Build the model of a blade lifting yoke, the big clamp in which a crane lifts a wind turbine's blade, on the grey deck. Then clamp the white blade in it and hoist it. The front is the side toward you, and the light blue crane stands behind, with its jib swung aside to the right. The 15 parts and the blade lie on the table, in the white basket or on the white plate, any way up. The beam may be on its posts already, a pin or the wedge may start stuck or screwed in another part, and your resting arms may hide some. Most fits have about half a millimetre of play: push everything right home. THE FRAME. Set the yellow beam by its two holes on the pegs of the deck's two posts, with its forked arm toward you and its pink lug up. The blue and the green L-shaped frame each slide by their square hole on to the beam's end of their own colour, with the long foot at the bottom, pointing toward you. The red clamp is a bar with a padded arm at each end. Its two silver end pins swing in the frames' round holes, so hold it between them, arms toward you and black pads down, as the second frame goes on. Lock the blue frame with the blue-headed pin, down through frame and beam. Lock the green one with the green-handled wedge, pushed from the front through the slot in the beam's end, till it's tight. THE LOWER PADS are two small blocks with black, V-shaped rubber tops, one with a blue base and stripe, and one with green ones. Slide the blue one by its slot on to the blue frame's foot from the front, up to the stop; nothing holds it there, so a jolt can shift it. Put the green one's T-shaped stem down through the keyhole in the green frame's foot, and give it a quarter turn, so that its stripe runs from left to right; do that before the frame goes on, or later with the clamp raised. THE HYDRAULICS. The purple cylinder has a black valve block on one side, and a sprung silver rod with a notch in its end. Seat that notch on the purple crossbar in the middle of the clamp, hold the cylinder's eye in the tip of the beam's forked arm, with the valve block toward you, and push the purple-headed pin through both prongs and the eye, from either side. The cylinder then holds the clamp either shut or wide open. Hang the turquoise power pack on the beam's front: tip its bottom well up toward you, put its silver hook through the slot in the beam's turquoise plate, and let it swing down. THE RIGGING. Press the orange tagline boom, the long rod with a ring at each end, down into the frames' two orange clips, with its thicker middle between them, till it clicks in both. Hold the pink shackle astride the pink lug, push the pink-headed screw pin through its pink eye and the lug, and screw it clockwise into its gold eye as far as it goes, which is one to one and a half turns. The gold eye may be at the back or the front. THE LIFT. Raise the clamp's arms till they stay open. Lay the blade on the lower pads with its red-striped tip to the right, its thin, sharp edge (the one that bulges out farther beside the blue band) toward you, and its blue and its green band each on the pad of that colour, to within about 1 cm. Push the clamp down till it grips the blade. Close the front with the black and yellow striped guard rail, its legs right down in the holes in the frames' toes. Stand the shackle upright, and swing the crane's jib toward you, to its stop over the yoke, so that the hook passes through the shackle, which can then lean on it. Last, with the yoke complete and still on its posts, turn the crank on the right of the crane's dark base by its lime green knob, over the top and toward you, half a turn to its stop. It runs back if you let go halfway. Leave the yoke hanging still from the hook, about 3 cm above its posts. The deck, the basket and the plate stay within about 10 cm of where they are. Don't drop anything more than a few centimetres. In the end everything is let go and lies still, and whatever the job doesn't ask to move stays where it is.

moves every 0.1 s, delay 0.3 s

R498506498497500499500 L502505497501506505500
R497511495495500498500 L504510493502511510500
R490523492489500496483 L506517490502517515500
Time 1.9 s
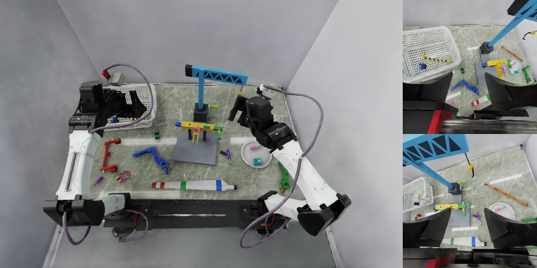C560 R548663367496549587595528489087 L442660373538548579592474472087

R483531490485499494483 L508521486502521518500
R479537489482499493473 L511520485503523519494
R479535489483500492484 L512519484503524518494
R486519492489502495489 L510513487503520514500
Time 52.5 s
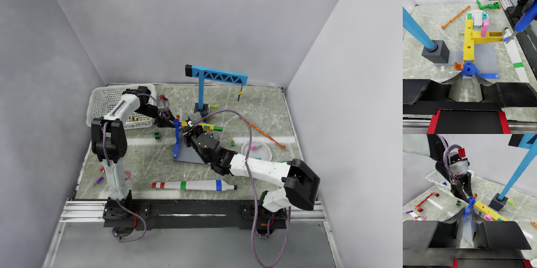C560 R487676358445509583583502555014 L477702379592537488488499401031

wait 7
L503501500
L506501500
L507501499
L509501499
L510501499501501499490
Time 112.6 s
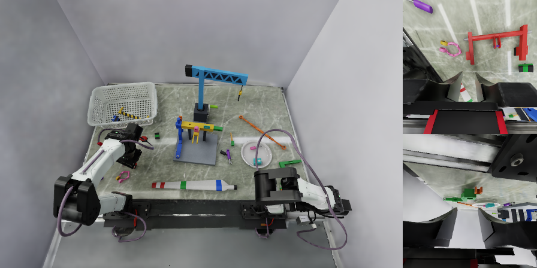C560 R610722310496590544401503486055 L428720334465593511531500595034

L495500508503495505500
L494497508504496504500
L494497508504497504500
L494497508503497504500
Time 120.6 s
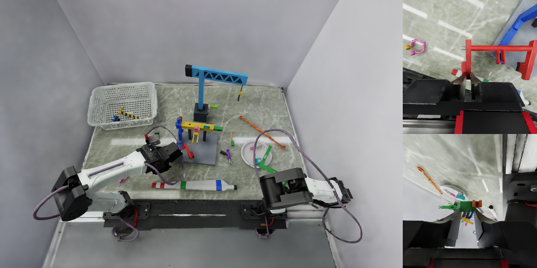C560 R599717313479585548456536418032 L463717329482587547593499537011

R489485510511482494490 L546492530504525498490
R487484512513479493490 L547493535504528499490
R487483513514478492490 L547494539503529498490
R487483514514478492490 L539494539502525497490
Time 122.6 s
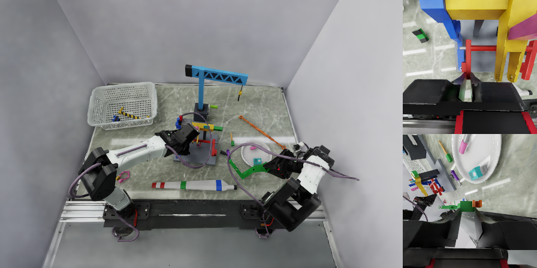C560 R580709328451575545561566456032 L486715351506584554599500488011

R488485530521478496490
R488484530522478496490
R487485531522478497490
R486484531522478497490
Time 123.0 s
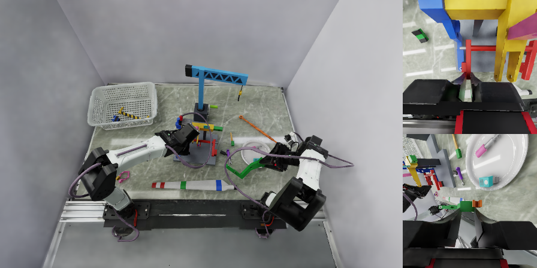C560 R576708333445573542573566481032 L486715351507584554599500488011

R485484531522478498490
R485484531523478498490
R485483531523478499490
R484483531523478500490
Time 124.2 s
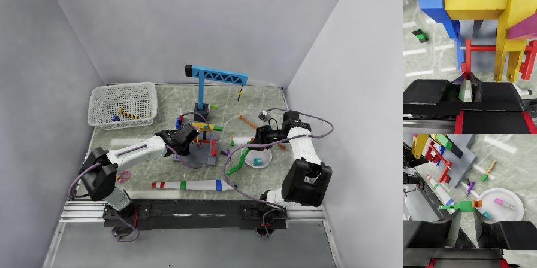C560 R564705352429564528566548558032 L486715351507584554599500488011

R478481526523478504490
R478481523522478505490
R477480521522478506490
R477480520521479506490
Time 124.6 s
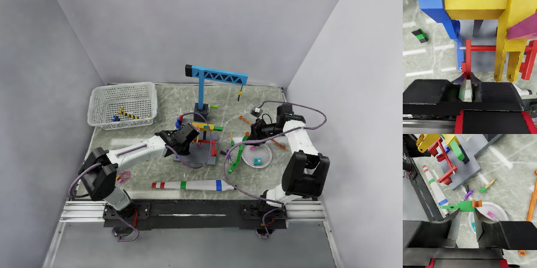C560 R559703359424561522552535578032 L486715351507584554599500488011

R478481516519481506490
R481482512515484507490
R483482509513487507490
R485482508511489507490
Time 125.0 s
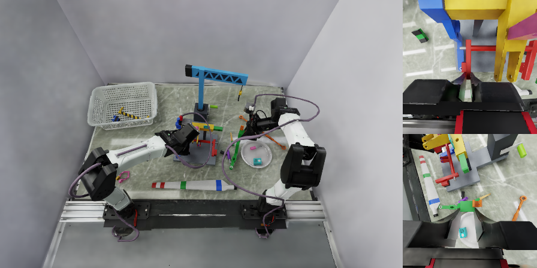C560 R554702366420558517533519592032 L486715351507584554599500488011

R485483506510490507490
R485482506510490507490
R487484505508492507490
R488484505507493507490
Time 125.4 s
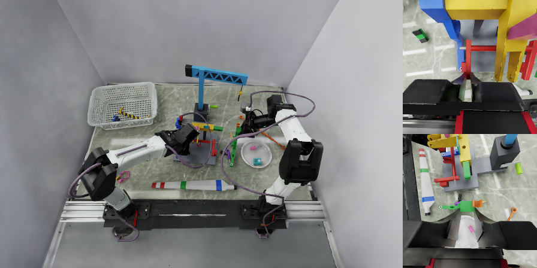C560 R551701369418556512521509597032 L486715351506584554599501488011

R488484504506494507490
R490484503505496507490
R491485502503497507490
R492485501502498507490
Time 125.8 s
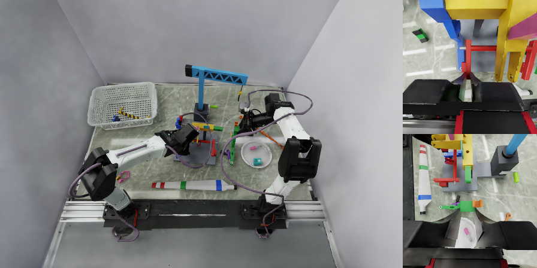C560 R549700370417555509513503599032 L486715351506584554599501488011

R492485502502499507490
R493486502502499506490
R493487501502499506490
R495490501501500504490
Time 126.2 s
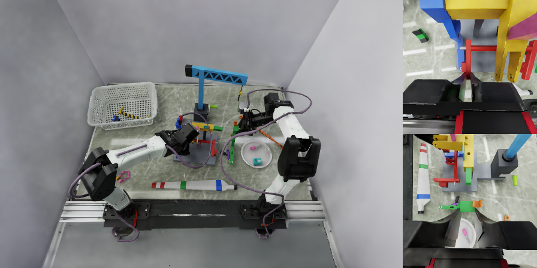C560 R549700371417555508511501599032 L486715351506584554599501488011

R497494500
R499497499
hold
hold
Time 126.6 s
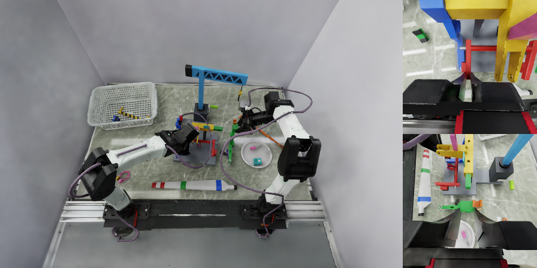C560 R547697371414550508510500600032 L486715351506584554599501488011

hold
L501501504
L502501508
L503501512
L503499514
L503498515
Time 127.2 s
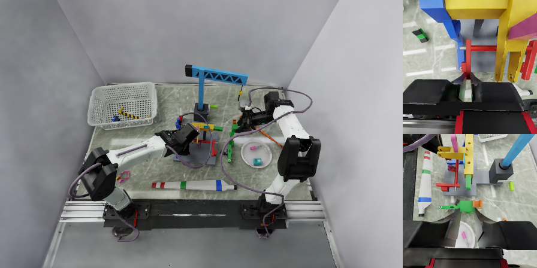C560 R547697371414550508510501600032 L486715351506584554599501488011

L504497514
L504498511
L505498511
L505498511
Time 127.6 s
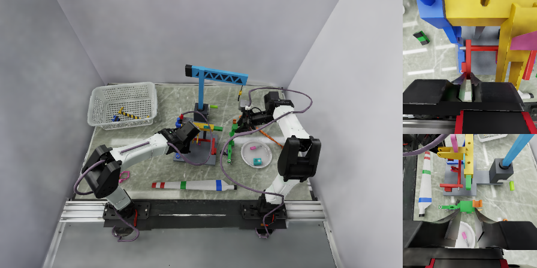C560 R547697371414550508510501599032 L486716353504584554599502489011

L505497510
L505497509
L505497506500501497490
L505497506500501497490
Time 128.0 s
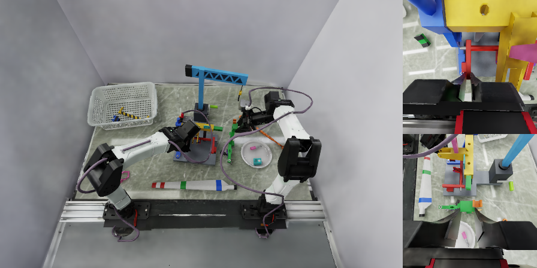C560 R547696371414550509510501599032 L486716355504584554599503489011

L505497506500500497490
L505498505500501497490
L504499503
L504499502
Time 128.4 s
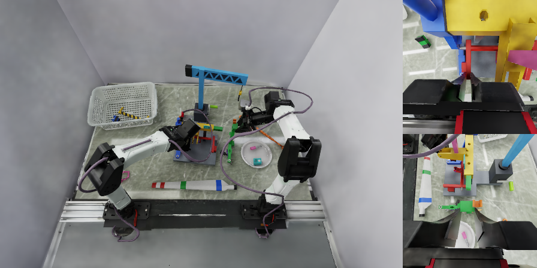C560 R547696371414550509510501599032 L486716356504584554599503489011

L504499501
L503499501
L502499501
hold
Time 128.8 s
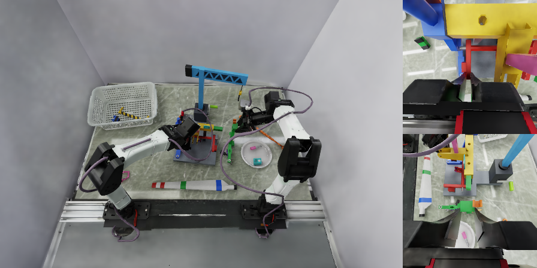C560 R547696371414550509510501599032 L487715357505584553599501488011

hold
hold
hold
L499500500
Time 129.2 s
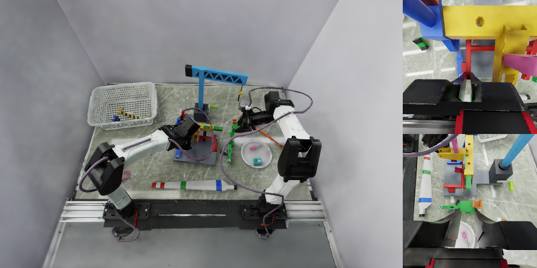C560 R547696371414550509510501599032 L487715357506584554599500488011

L499500501
L498499501
L498499502
L496499501
L495499501
L495499501
L494499500
L495500499
L496500498
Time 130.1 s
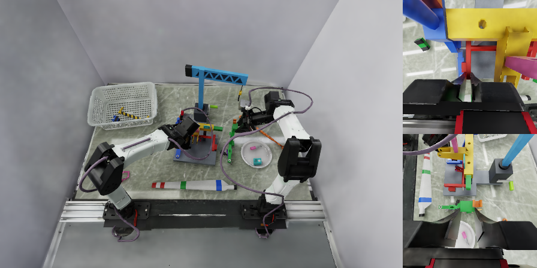C560 R547696371414550509510501599032 L487715358506584554599501488011

L496500497
L496500497
L496500496
L496500496
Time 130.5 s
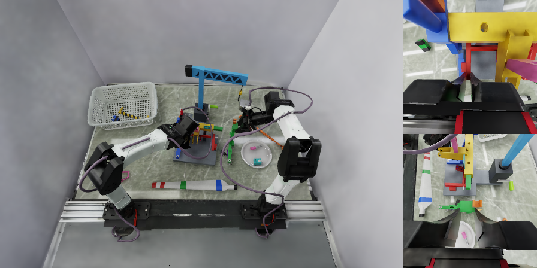C560 R547696371414550509510501599032 L486715359506584554599500488011

L496500496
L496500497
L497500498
hold
hold
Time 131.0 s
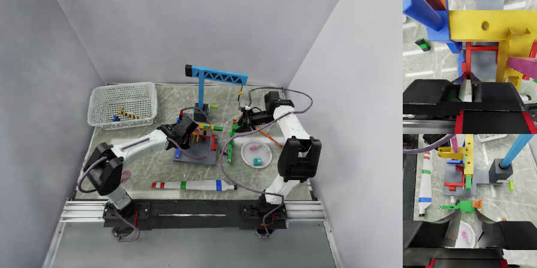C560 R547696371414550509510501599032 L486715358507584554599500488011

hold
L497500500
L494500500
L492500500
L492500501
L496500501
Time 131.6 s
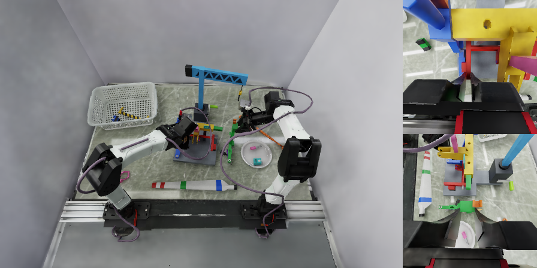C560 R547696371414550509510501599032 L485715358506584554599500488011

hold
hold
hold
hold
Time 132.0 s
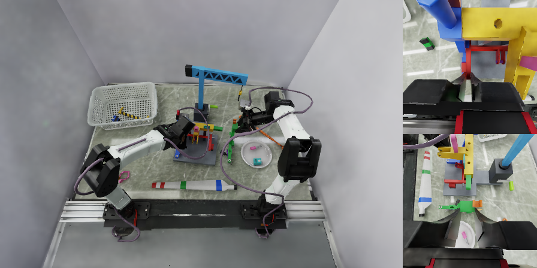C560 R547696371414550509510501599032 L483715358505584554599501489011

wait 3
R497502502
R494504503
R490507503
R487509503
R488509503500501501490
R490507504
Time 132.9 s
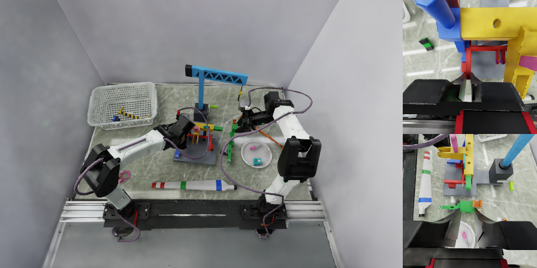C560 R546697371414550508510501599032 L483715358506584554599501488011

R491505505
R491502505
R491500504
R492500503
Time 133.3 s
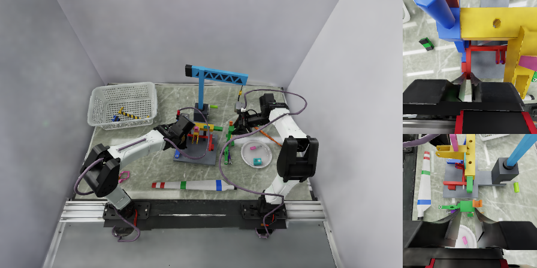C560 R543701371413550507510503599032 L483715358506584554599500488011

R493499503501501500490
R495498502
R497496502
R499496502
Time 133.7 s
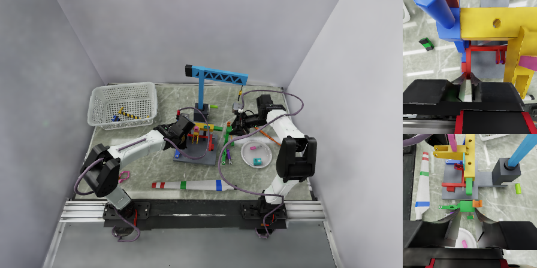C560 R540703371413549507510503599032 L483715358506584554599500488011

R499496502
R499496502
R499496502
R499496501
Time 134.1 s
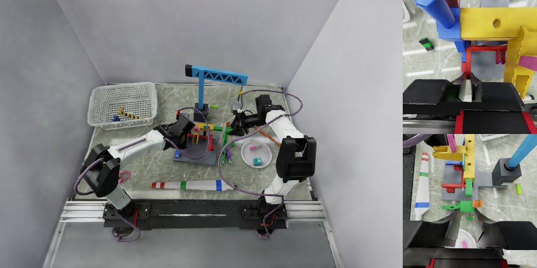C560 R540703371413549507510503599032 L483715358506584554599500488011

R499497501
R499498501
hold
hold
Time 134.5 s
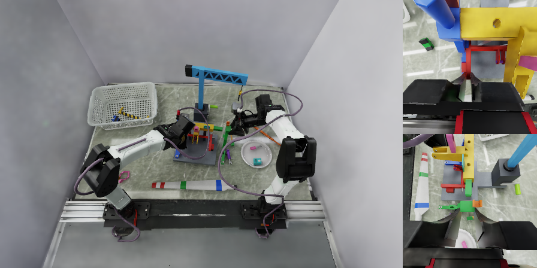C560 R540702371413549508511502599032 L483715358506584554599500488011

hold
R498501501
R495501503
R493501503
R492501503
R494502503
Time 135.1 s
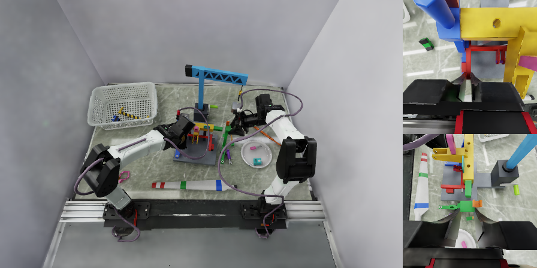C560 R539702372413549509511502599032 L483715358506584554599500488011

R496502502
R496502502
R496503501
R495503501
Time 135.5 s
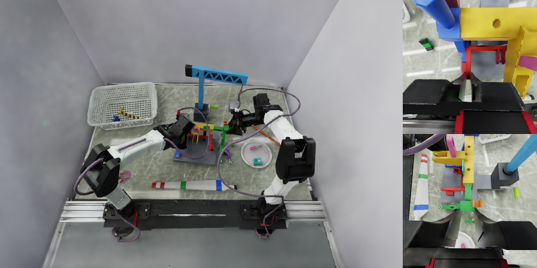C560 R537702372413549508510501599032 L483715358506584554599500488011

R495503500
R496502500
R496501500
R497500500
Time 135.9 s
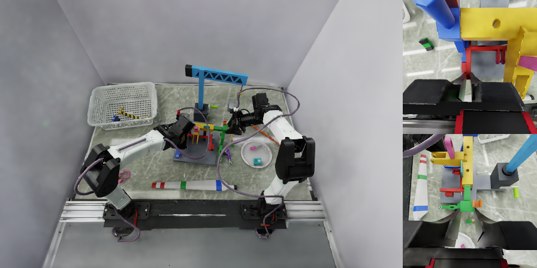C560 R536702373414550509511502599032 L483715358506584554599500488011

R498500500
R498500500
hold
hold
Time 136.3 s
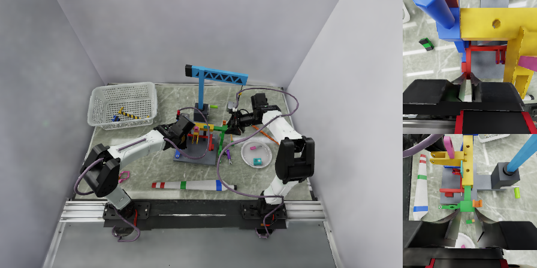C560 R535702372414550509511502599032 L483715358506584554599500488011

hold
R497499501
R494499503
R491499503
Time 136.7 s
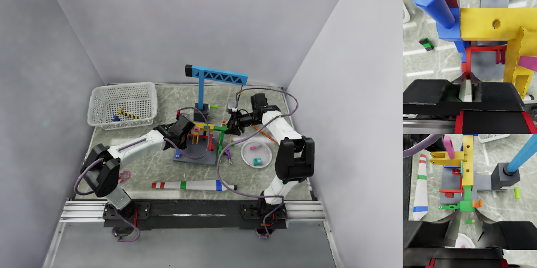C560 R535702372414550509511502599032 L483715358506584554599500488011

R490499503
R492500503
R493501503
R493501502
R493501502
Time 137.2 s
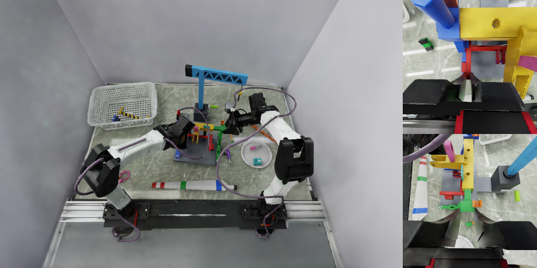C560 R533702373414550508510501599032 L483715358506584554599500488011

R492501502
R491500502
R492500502
R491500502
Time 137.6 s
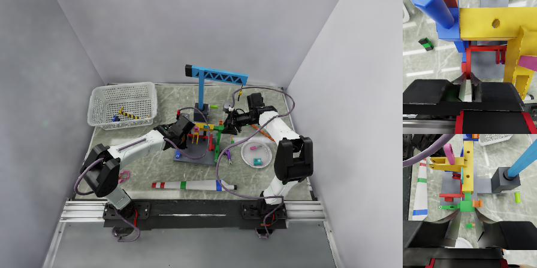C560 R531702373414550508511502599032 L483715358506584554599500488011

R490500502
R491500502
R489500502
R489500502
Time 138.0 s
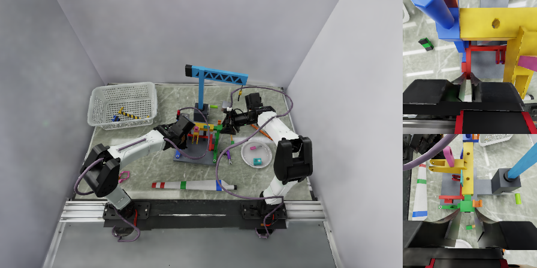C560 R529702373414550509511502599032 L483715358506584554599500488011

R490499502
R489499502
R500500500500500500490
hold
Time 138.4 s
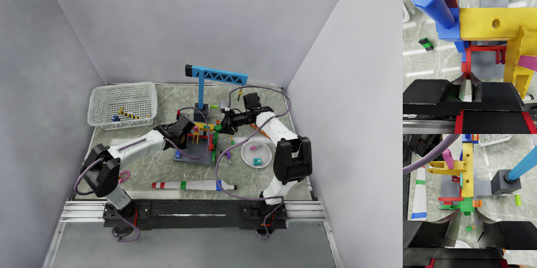C560 R528702373414550509511502599032 L483715358506584554599500488011

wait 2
R502500501
R504499501
R505499501501499501490
R505499502
R504499501
R503499501
R503499501
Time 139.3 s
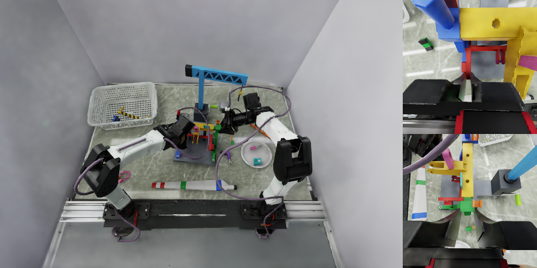C560 R528702373414550509511502599032 L483715358506584554599500488011

R503499501
R503499501
R503499501
R503499501
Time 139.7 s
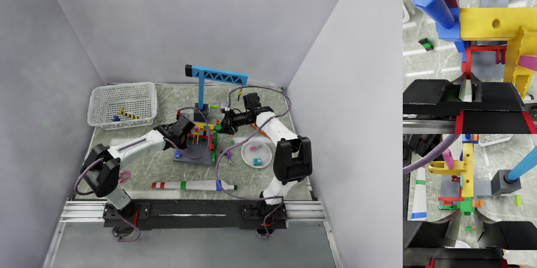C560 R528702373414550509511501599032 L483715358506584554599500488011

R502499501
hold
hold
hold
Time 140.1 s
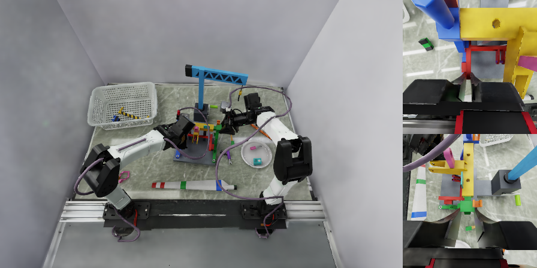C560 R529702373414550509510501599032 L483715358506584554599500488011

hold
hold
hold
hold
hold
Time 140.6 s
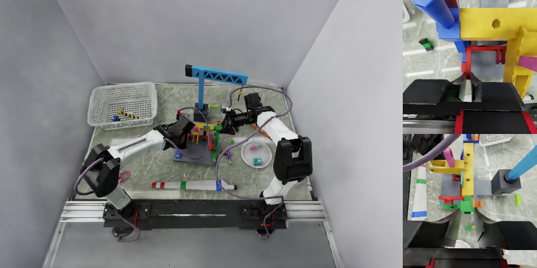C560 R529702373414550508510501599032 L483715358506584554599500488011

R497499501
R494499501
R491499501
R488499501
R487499503
R487499503
R484498503
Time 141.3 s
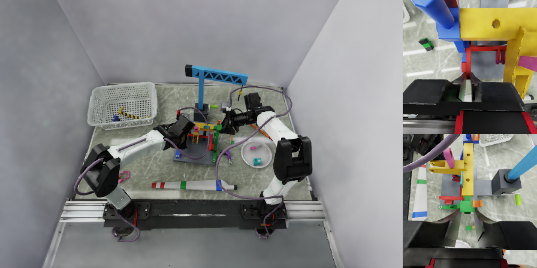C560 R529702373414550508511502599032 L483715358506584554599500488011

R482498502
R482498502503499501490
R500500500500500500490
hold
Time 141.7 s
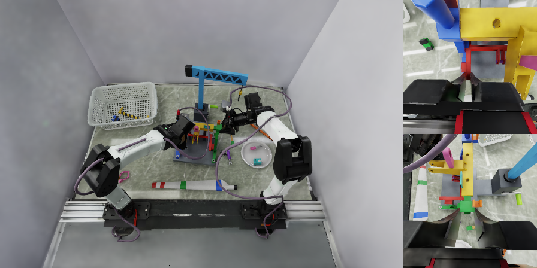C560 R529702373414550509512503599032 L483715358506584554599500488011

hold
R497500499
R500500499
R503500500501500500490
R505500501
R505499500502500500490
R505500500
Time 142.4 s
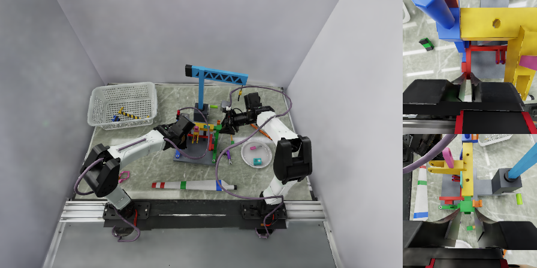C560 R529702373414550508512504599032 L483715358506584554599500488011

R505500500
R505500500
R505500500
R505500500
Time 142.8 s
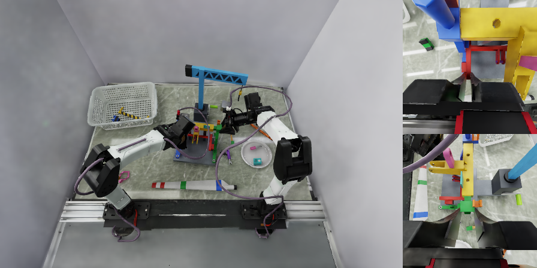C560 R529702373414550508511503599032 L483715358506584554599500488011

R505501500
R504501500
R504501500
R504501500
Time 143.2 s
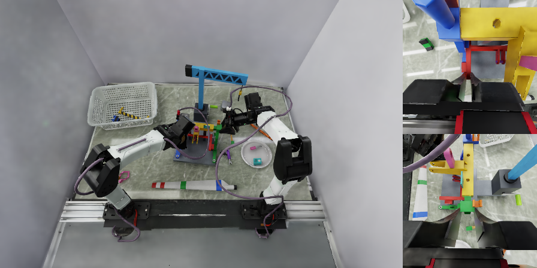C560 R529702373413549508511502599032 L483715358506584554599500488011

R504501500
R503501500
R503501500
R502501500
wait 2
